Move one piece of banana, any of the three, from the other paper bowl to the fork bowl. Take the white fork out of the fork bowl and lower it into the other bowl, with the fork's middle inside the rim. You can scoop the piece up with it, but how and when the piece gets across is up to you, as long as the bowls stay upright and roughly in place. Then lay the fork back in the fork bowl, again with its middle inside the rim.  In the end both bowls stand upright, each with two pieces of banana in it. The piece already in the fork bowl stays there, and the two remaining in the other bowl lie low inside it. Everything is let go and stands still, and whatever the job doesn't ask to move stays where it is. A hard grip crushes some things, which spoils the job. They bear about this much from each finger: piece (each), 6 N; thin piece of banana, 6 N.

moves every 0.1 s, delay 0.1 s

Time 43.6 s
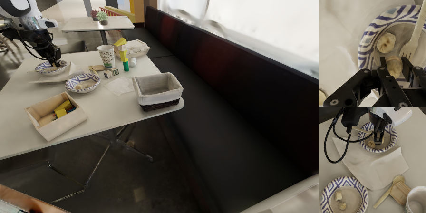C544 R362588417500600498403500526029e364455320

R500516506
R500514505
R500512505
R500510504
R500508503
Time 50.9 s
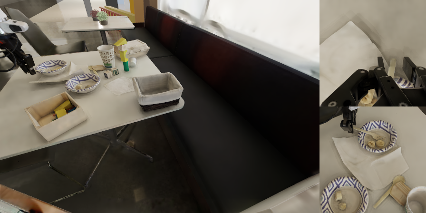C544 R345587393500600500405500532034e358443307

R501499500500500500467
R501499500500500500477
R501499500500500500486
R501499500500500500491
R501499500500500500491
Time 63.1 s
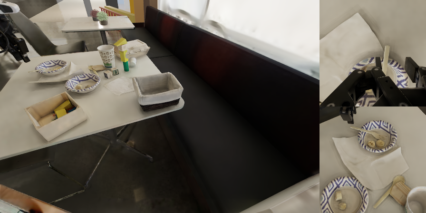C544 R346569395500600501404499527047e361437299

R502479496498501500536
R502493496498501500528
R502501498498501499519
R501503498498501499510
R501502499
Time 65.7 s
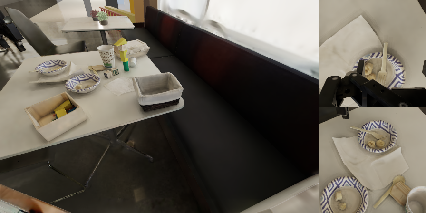C544 R346562394500600500404500528088e362434294

hold
hold
hold
hold
hold
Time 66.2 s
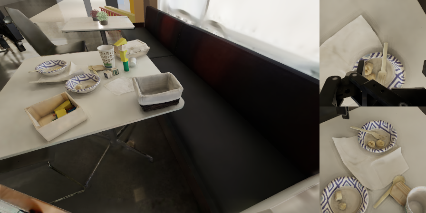C544 R346562394500600500404500528088e362434294

done
